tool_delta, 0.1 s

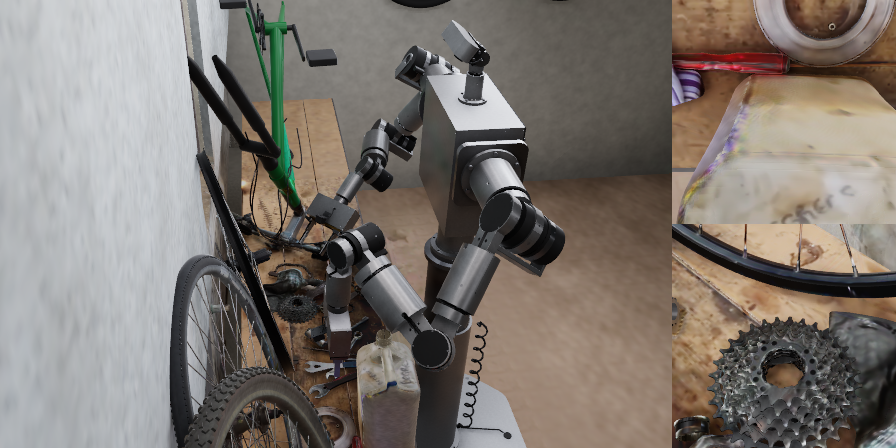R -70 1232 1687, -53 59 -61, -76 0 65, 78. L -3 1129 1125, -4 100 1, -11 -1 99, 78. Camera 1432, 0 56 83, 100 0 0

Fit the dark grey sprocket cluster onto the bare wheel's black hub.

R492499519499492501500 L500500500500500500500
